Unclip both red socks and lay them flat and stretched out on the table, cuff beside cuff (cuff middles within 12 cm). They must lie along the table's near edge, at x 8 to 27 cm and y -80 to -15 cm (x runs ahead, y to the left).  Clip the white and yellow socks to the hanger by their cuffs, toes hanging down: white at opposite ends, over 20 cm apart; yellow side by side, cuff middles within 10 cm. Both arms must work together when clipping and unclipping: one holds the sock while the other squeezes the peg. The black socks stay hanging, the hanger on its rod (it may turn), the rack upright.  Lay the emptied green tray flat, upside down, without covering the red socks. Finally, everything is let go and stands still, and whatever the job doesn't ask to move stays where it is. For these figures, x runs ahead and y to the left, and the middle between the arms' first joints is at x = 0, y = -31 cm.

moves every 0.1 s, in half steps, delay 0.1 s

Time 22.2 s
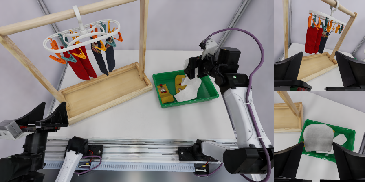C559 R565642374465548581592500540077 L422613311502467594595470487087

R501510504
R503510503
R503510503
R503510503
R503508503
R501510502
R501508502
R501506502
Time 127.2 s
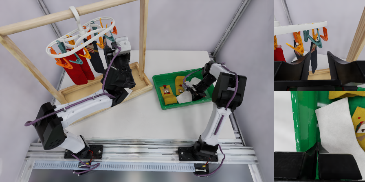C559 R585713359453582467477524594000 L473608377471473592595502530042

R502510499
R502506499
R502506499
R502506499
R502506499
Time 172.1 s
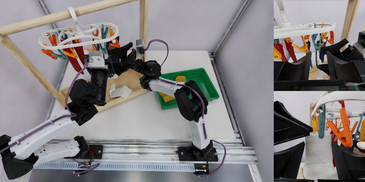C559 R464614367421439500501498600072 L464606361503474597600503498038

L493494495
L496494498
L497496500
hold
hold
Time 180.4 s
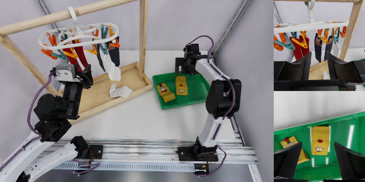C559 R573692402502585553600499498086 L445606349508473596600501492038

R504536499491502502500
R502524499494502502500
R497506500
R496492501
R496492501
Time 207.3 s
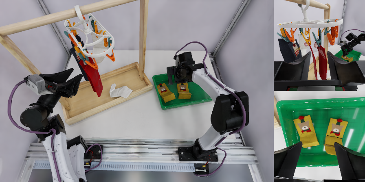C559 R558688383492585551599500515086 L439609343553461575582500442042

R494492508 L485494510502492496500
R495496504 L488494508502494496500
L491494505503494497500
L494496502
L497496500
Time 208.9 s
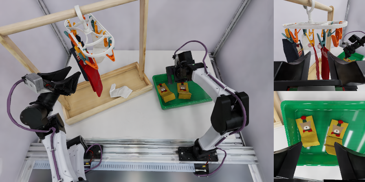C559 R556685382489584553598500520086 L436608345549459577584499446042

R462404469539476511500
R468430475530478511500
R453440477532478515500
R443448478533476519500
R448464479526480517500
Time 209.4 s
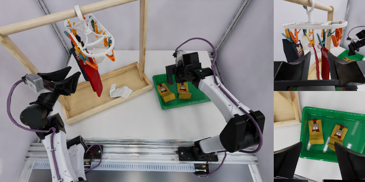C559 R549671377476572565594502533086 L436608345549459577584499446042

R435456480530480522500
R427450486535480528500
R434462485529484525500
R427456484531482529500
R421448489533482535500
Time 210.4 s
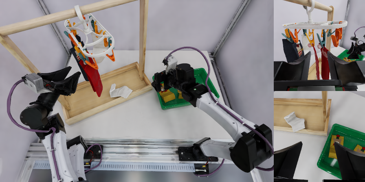C559 R523662369443543570580512558086 L437608345549459577584499446042

R426436485534484536500
R436444484530486535500
R430442481531484536500
R428436481534482539500
R439442484530486535500
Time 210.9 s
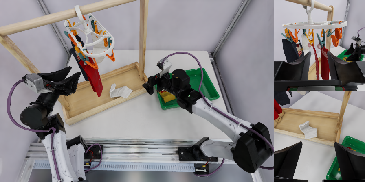C559 R511657366432525569573514567086 L437609345550459577584499445042

R432446480530482535500 L508496501496488501500
R430450481530482535500 L518492503491476502500
R440458483526484530500 L517490504491474502500
R435458477526484533500 L508478506490462504500
R434450475529482536500 L489484518487446503500
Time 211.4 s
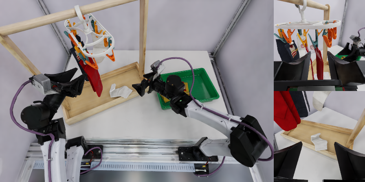C559 R496650363421503561561514578086 L443607342549461578585501448042

R443452478526486533500 L483498526483450502500
R441452475527484535500 L478498524485448505505
R440446473530482538500 L458492531487440506505
R451448474527484535500 L463484524493450504500
R443444470529482536500 L471476525497462503500
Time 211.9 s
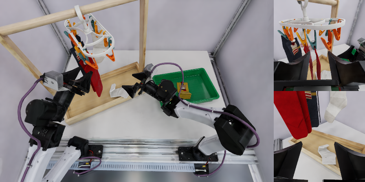C559 R482648359416484551550511586086 L449608345537470588592499461046

R441426469531480539500 L462474533500466500500
R449420472530484538500 L470466523504476499500
R444418469531482539500 L485458519506486498500
R443418468534480542500 L493450517510492496500
R451424471530482538500 L495444510513496494500
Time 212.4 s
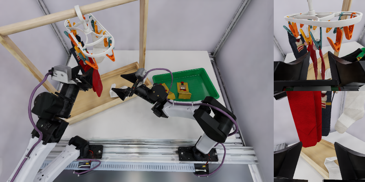C559 R471643356414468540540506591086 L446611351526476594596501474046

R452428473527484535500 L496444511515498493500
R462426472522486531500 L496444511515498493500
R466420476521488530500 L497442508515500493500
R474430483514490522500 L501442507515500493500
R484444490507494515500 L501442504515502493500
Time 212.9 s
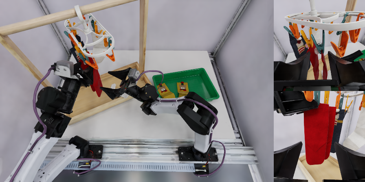C559 R459633352417449525530498595086 L445612356523477595597502477046

R489452496504496510500 L503442500516504491500
R487462498501498507500 L503442497516504491500
R486476499 L503442495516504491500
R487486501 L503442495516504491500
R491496502 L504444499515504493500
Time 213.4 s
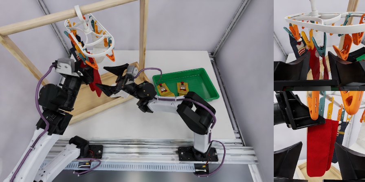C559 R457625351420444522529496596086 L446611357522477595597502477046

R495502504 L505446503515504493500
R497504503 L507446508515504493500
L507444502515504493500
L505442496516504491500
L501440489516504491500
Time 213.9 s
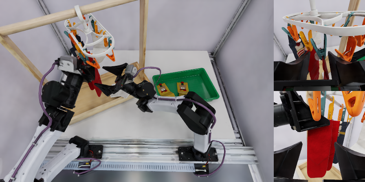C559 R456625351419445522528496596086 L447612361522478595597502478046

L501440486516504491500
R500498503 L501440486516504491500
R501496504 L501442486516504491500
R501496504 L501446489515504493500
L502466493509502495500
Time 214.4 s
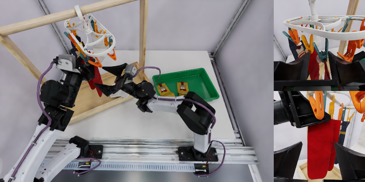C559 R456625351419445522528497596086 L447606360523472593597501477046

L503488497
hold
L501508502
L500508503
L500508503
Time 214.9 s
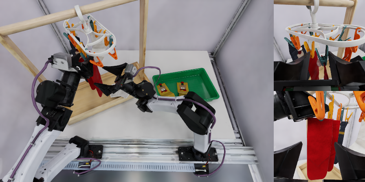C559 R456625352420445523529498596086 L447604359523469592597500476046

L501508502
L498508501
L498508501
L498508501
L501508502
L500508503
L501506502
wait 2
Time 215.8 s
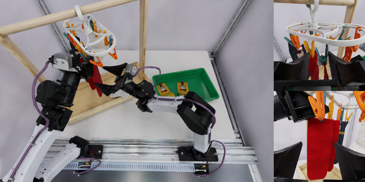C559 R456625352420445523529498596086 L447604359523470593597500476046

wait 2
R493490504496498511500 L500498500
R484478509494496524500 L498496501
R478474511492496528500 L498492501
R478472506494496529500 L500488500
R480470499496496522500 L499484498
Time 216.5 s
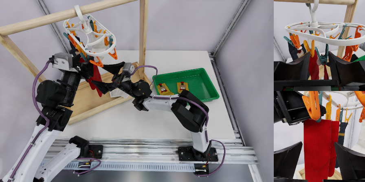C559 R452625354423441524528502596086 L447605359523471593597501476046

R483466496500498518500 L499484498
R482472497501498513500 L499486498
R482480500502498509500 L499488498
R477490501 L497486497
R477496501 L499488498
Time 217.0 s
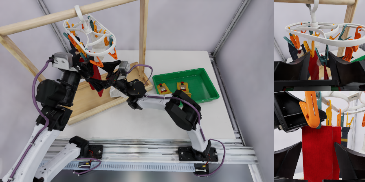C559 R447620356428434523526505596086 L447604359523471593597501476046

R479500500 L499490498
R485504497497500500494
R492506497496500498494
R495506497497500497489
R496506498499500498489
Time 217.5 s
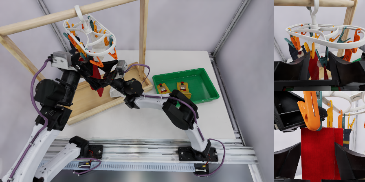C559 R445619356429434523526505596080 L446603359523470593597500476046

R497506497499500498489
R497504497499500498489
R497504497499500498494
R499504498499500498494
R499504498499500498494
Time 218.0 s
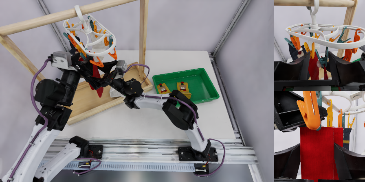C559 R445620356429434523526506596073 L446603359523470593597500476046

R499504498500500500504
hold
L502500499
L503498497502502499494
L503498497502502499494
L504498499502500499492
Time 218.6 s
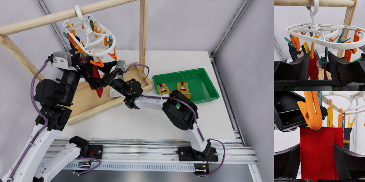C559 R445620356429434524526506596073 L447603359523470593597500476041

L504500499
L506498498500500500494
hold
L502498499502500499494
L502498499
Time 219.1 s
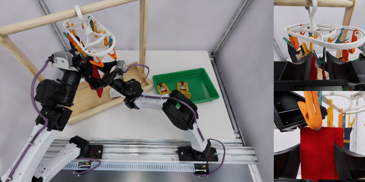C559 R445620356429434524526506596073 L448603359523470593597500476033

L503500500500500500494
L503498500
L503498500501500502494
L504498499
L504498499501500502494
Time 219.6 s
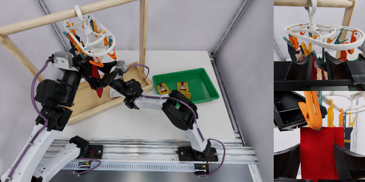C559 R445620356429434524526506596073 L448603358523470593597499476026

L504498499
L506498500501498502494
L504498502501498502495
L504498502501500502492
L501498502501500502494
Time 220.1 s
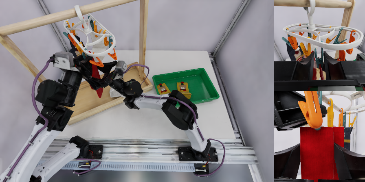C559 R445620356429434524526506596073 L449603358523470593597499476020

L500498500501500502490
L500498500501500502490
L500498500501500502494
L500498500501500502491
L500498500501500502494
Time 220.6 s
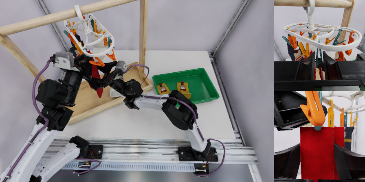C559 R445620356429434524526506596073 L449603358523470593597499476017

L500498500501500502494
L500498500501500502504
hold
hold
hold
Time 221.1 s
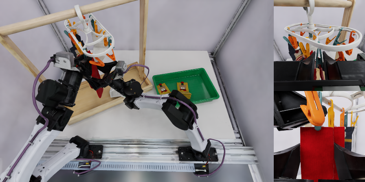C559 R445620356429434524526506596073 L449603358523470593597500476017

R502510499
R502522499
R506534498500500497500
R510540496500500494500
R529540494502498487500
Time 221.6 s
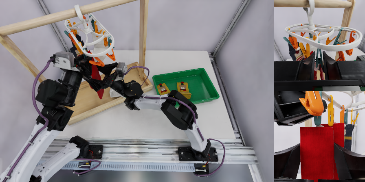C559 R445625355427436524526507596073 L449602358523470593597500476017

R548534488506498482500
R566522482509498477500
R584490478516500478500
R586458481522498476500
R578456483526494469500
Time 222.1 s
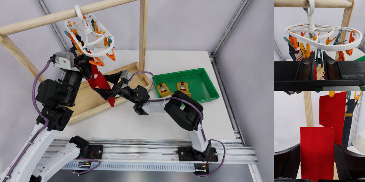C559 R454639352416451524525503597073 L449602358523470593597500476017

R569474482524492461500 L500496500
R568500483523490453500 L502494499
R573520477519488449500 L500490500
R578528474518486447500 L500492500
R584532472515484450500 L500492500
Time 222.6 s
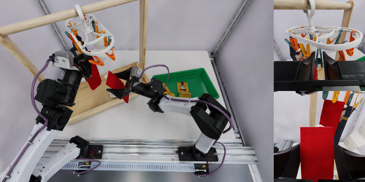C559 R468638349406470515519486597073 L449600358523469592597500476017

R587532469513484451500 L501496502
R564528473508486464500
R564534470505486466500 L501506502
R569538469504486468500 L500510503
R563534475502490472500 L498510501
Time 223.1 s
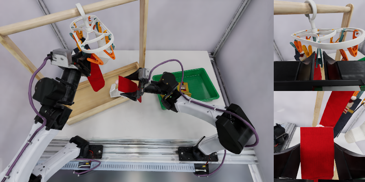C559 R480641345401489507509478597073 L449598358523468592597500476017

R571522472503490476500 L498510501496500501514
R575520467503488476500 L498510501496500501506
R566524469500490479500 L498508501
R573526468499492480500 L498508501496500501506
R576530463497490481500 L497508503497500500509
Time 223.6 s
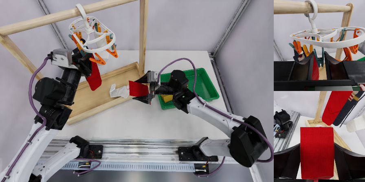C559 R493645342400504504503475597073 L449599358523469592597500476025

R567528468496492483500 L497508503497500500507
R572524464494494484500 L497508503497500500511
R575526458494492484500 L496506501498500501511
R566526464494494487500 L498506501498502501508
R572526461492496488500 L498504489
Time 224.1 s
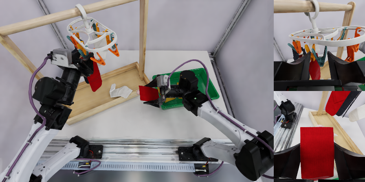C559 R505649338401512503500476597073 L448599359522470593597500477042

R571530454488496489500 L496506477
R562528459488498492500 L497504476
R568526457486500493500 L495502467
R569528451485502495500 L495508467
R558524457486502496500 L499512477
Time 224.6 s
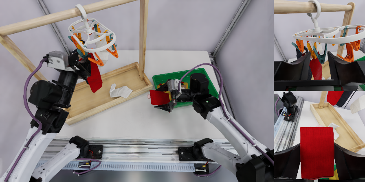C559 R519654334402519507504480598073 L446599354523469592597500476043

R562524452486506499500 L494520478497506500500
R563526448484508500500 L489526478500508500500
R575530446482516500500 L480536480502518499500
R578530446480522501500 L478548484504530499500
R569532440478526506500 L485550495504540499500
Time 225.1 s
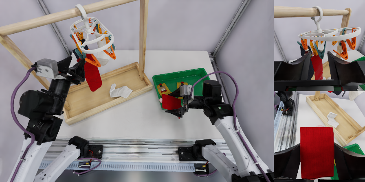C559 R534658331405522521518484597073 L438598348522464591597500477043

R562534438477528507500 L503546495506554498500
R553532438478532508500 L520532499509562498500
R545526442479534510500 L524520500513564497500
R537526444481536511500 L522514510511560498500
R530522450482538513500 L513514515511554498500
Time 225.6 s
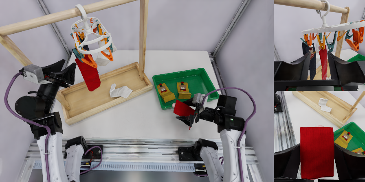C559 R547664325414526543542489590073 L432604351536461585592497460043

R520520453485538513500 L515508503510540499500
R514520456485538513500 L521502487510526502500
R471518464488510510500 L524500479507516502500
R430520471488484508500 L520498477508508503500
R423514479490474506500 L509508489
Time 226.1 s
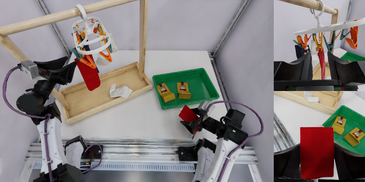C559 R549672318423530556557494582073 L433604353551457574582500443043

R435504504490482504500 L503516500
R444506530484492503500 L498518504496502495500
R452508531489496499500 L498514504496502495500
R444508530493492498500 L498508504
R441510536498492494500 L498504504
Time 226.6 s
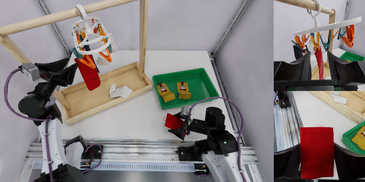C559 R535675314413534535537499593073 L434605353552457574581499442043

R445510532500492494500 L498502504
R436512524502486493500
R432510525506484495500
R436506524507486496500
R429512519506482495500
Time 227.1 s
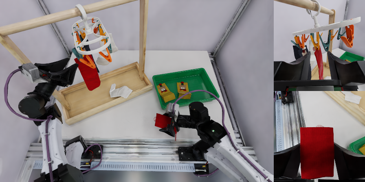C559 R522683315412544518521503598073 L434605352552456573581499442043

R426508522508482493500
R433496521510484496500
R427494523513484494500
R423498527513486491500
R427490526516486494500
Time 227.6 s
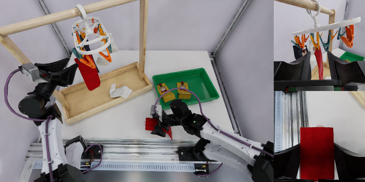C559 R513692314416554506511507599073 L434605352552456573581499442043

R423498527515488490500
R423502527515490490500
R430496526515490493500
R429504525513494491500
R427508526513496491500
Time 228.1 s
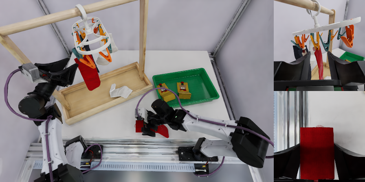C559 R501700315425566498502505600073 L434605353552456574581499442043

R415514524512498490500
R418518524509500489500
R436504524509502495500
R444498524509504498500
R450494522507504499500
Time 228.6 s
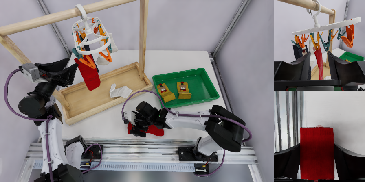C559 R491707315433574497499503600073 L434605353552457574581499442043

R449496518504504499500
R458494515
R464492513504504502500
R466488513504504502500
R464488513
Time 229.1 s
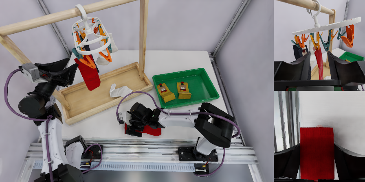C559 R487711316436577498499502600073 L434605353552457574581499442043

R464488513504502502500
R466490513
R465490512503502500500
R471488509
R477484510
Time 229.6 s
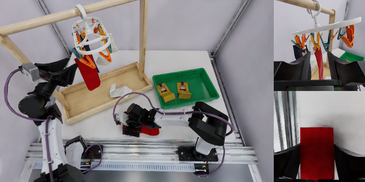C559 R484713317438578499499500600073 L434605353552456574581498442043

R484482509
R485482507
R485482507
R485482507
R485484507
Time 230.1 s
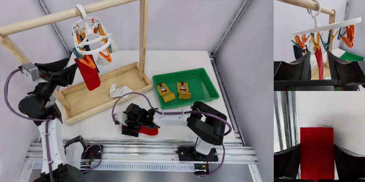C559 R482712318438578500500500600073 L434605353552456574581498442043

R493492504
hold
R503504497
hold
hold
